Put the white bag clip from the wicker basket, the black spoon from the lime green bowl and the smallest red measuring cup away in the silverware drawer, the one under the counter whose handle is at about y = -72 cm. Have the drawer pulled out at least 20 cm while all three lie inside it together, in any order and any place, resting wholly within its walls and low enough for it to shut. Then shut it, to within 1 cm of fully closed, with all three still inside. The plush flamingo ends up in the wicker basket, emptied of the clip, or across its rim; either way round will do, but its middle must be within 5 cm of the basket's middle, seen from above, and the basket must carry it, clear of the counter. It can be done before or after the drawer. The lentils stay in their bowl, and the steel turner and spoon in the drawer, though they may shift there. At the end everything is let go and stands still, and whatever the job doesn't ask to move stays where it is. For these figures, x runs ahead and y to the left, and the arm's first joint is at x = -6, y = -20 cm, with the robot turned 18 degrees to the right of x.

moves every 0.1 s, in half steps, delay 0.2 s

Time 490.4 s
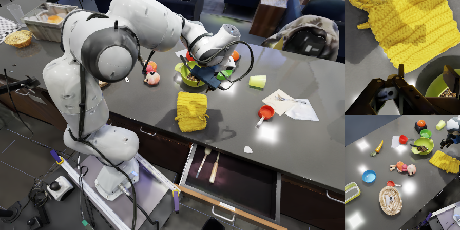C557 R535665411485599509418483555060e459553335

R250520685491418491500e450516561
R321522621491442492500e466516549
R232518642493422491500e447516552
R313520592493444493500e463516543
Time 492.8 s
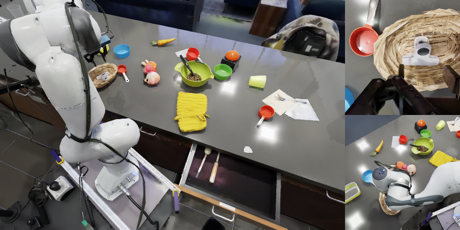C557 R393665454501600500424501435060e429557347

R497496493
R501498494
R503498494
R503498494
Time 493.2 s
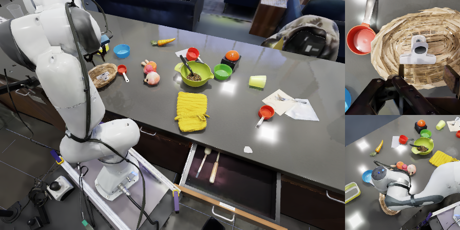C557 R392664454500600500424500435060e429557347

R503498494
R503498494
R503498494
R503500494
R501500494
R501502496
hold
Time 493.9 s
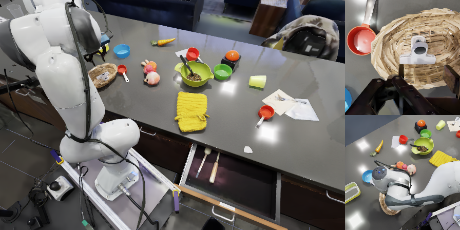C557 R392664453500600500424500435060e429556347

hold
hold
hold
hold
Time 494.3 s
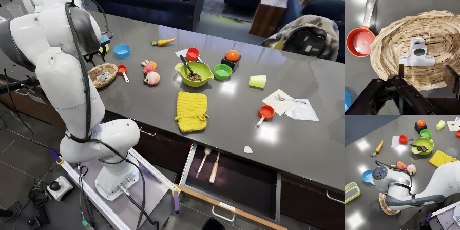C557 R393664453500600499424500435060e429556346

R496530501
R494560499502504500500
R492588499
R492580501
R491582505
R492574509
